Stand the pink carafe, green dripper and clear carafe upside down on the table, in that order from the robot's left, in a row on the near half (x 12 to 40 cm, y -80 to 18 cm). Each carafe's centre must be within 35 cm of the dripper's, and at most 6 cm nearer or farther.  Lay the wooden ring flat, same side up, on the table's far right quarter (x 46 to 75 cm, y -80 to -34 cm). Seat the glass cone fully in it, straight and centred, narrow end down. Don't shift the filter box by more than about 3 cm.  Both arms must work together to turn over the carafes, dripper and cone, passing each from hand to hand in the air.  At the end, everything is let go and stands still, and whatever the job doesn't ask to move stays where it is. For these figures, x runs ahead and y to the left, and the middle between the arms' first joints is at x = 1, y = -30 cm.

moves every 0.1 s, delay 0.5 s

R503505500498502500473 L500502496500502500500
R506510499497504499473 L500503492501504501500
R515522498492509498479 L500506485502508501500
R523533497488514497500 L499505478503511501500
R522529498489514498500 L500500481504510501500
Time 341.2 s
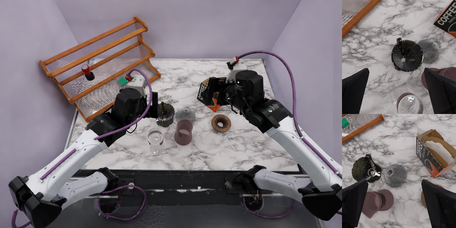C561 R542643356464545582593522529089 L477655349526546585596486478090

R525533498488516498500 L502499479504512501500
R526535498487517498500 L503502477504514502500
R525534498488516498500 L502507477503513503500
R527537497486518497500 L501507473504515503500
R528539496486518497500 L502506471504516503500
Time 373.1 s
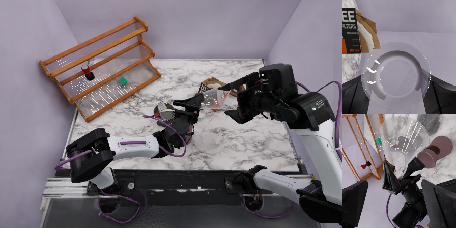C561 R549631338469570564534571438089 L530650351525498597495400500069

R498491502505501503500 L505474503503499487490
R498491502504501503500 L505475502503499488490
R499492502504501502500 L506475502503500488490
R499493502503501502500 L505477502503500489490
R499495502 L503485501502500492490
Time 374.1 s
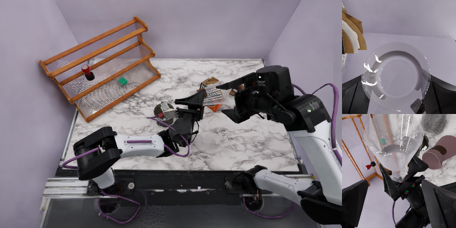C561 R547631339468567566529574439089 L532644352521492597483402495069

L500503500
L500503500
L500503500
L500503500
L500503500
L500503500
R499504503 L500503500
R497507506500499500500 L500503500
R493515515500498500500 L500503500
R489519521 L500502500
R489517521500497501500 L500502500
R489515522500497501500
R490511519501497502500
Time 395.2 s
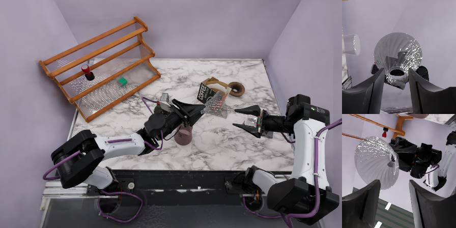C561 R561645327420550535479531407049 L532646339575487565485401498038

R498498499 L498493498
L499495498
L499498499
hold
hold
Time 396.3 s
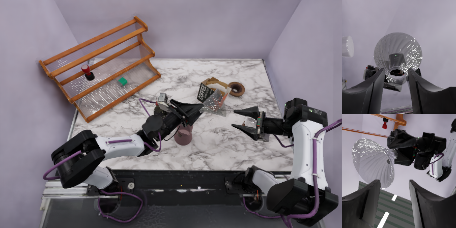C561 R559643325416542533476525406049 L531644339573482566480402495038

R493503518500504498500
R496504517501504497500
R497504515502504496500 L501502500
R496504514502504496500 L501502500
R494504513503503496500
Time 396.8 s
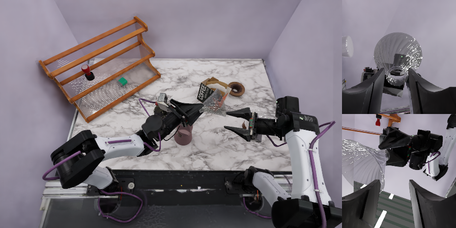C561 R551643323413541528480523405049 L531644339573481566479402495038

R495504512503503496500
R498503512503504496500
R501503512503504496500
R502503511503504496500
R503503510504503496500
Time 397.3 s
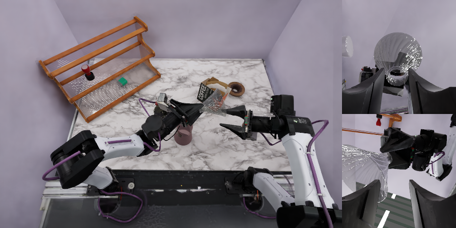C561 R547643326413540528479521404049 L531644339573481566480402495038

R502504509504503496500
R502504508504503496500
R502503507503502496500
R502501505502501497500
R501500503
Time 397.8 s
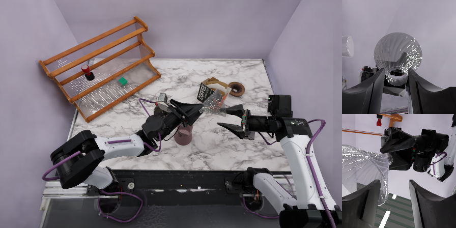C561 R546643326413540528478520404049 L531644339573482566480402495038

R501499502
R500498501
R500497500
R500496500
R500496500
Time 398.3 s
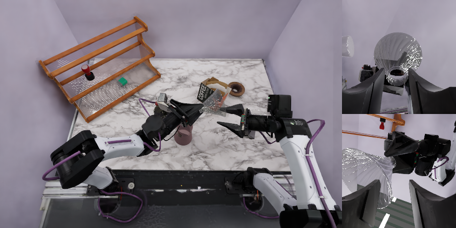C561 R546645328415543531477523405049 L531644339573482566480402495038

R500496500
R500496500
R500497499
R500498499
hold
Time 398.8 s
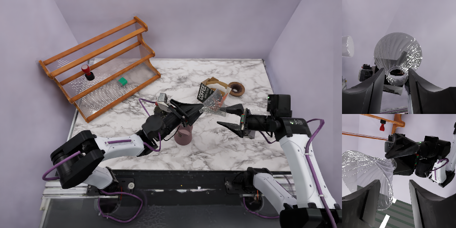C561 R547645329415543531477523405049 L531644339573482566480402495038

hold
R500499499500500501460
R500500499500500501460
R500500499500500501463
R499500498500500501490
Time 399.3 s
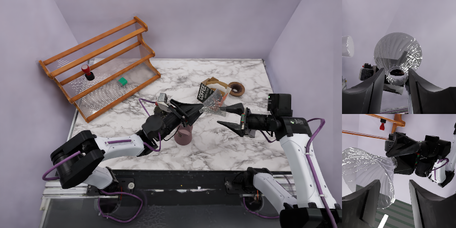C561 R547645329415543531478524406049 L531644339573482566480402495038

R499500498
R499500498
hold
hold
hold
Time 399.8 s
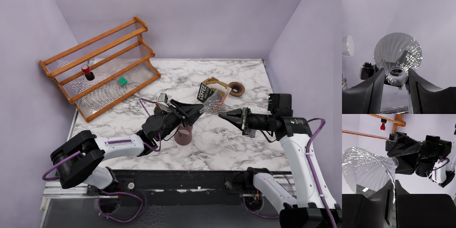C561 R547644329415543532477524406005 L531644338573482566480402495038

hold
hold
hold
hold
hold
hold
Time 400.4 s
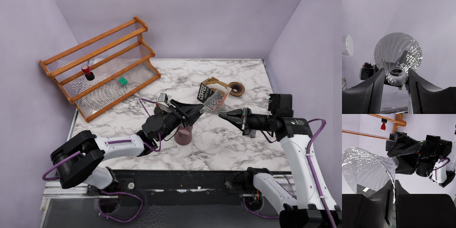C561 R547644329416543532477524406005 L531644338573482566480402495038

hold
hold
hold
L500500500500500500523
L500500500500500500523
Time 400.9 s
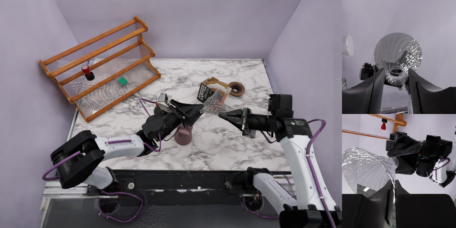C561 R547644329416543532476524406005 L531644338573482566480402495038

L500500500500500500522
hold
R501499502
R501499502 L501501499
R501499502
R501499502
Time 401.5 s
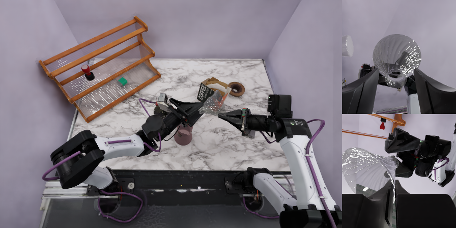C561 R546645328415542531477524406005 L531644338573482566479402495058

R501499502
R504499507501502498496 L497502497
R506499513502502496496 L493503496
R511499526504503491497 L481506492
R516496537508504486497 L471511488
R516495533509505486496 L472513489
R519496535510505483496 L473514494499501504500
R521496535511505481497 L476518497499503507500
R521493537511505481496 L476523498498503510500
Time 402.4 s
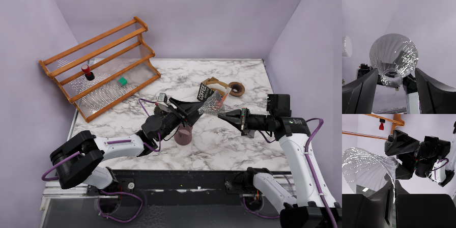C561 R546645329415543530478523405005 L530643338572481566479402495059

R525496540510505480496 L478529503497505515500
R527497539509505479496 L482535506496507520500
R527496537509505479497 L486539508495507522500
R529495539509505478496 L487541509495508524500
R530496538508505477497 L488537508495510525500
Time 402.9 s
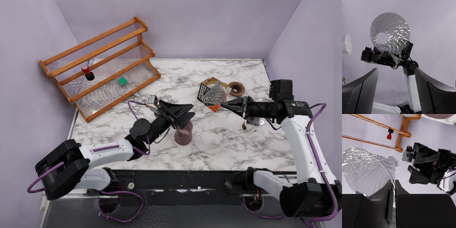C561 R551644342422551536479532408004 L520642335572479566478403493059

R530496536508504479496 L488530508497510523500
R532497537507504478497 L486526509497510522500
R534499537507504477496 L486528507497511523500
R533498535506504478497 L486528506496510522500
R536501535506504477497 L485528507496511522500
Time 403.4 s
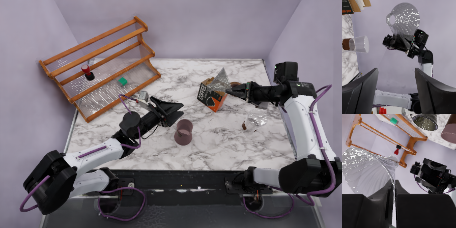C561 R558643357434562543483543411004 L511648339576492564494400496059

R538503535505504476497 L484531508495511523500
R536503532505504477496 L484532508495510522500
R538507533505504476496 L483535509494510523500
R540510531505504475496 L482537507493510523500
R539509529504504477497 L482535507493510521500
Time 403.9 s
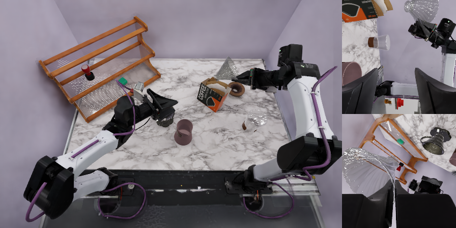C561 R566642371448570548491552415004 L505652345580510559515401496059

R541513529504504476496 L480534507494510522500
R542517528504504475496 L479535506493510522500
R539516525504504476496 L481532505494509520500
R539519526505503475496 L479533505493509521500
R540520528506503474496 L478535504493510521500
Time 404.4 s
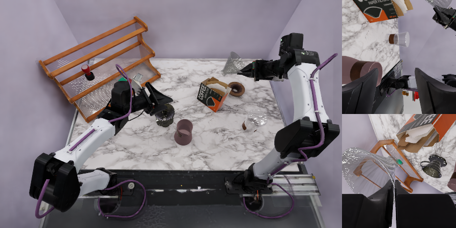C561 R576645383463578551502555417004 L498656351580529552537407495059

R538518527507503475496 L479533504493509520500
R537524525506503474497 L477534505493509520500
R536532522504504474497 L476536504493508522500
R533534518503504476496 L477533505493507520500
R530537517502504477496 L476535505493507521500
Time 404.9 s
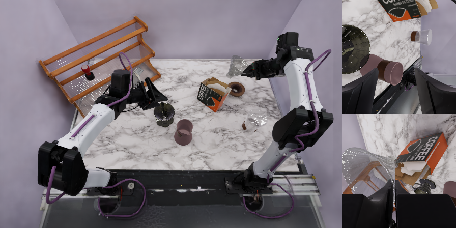C561 R585655390480585549513552416004 L492661357575547546556417493059

R526533516503503479497 L477536503493507521500
R523529515504503480497 L478535502493506520500
R521518514505503484497 L481530499493505516500
R519514513505503486496 L483528498494504514500
R517510513505503488497 L485525498494504513500
